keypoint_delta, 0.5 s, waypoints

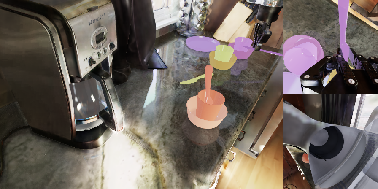R 502 327 780, 4 100 -1, -20 0 -98, 22. Camera 424, 1 60 80, 100 -1 0

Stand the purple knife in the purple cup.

R514446550478499489464498546
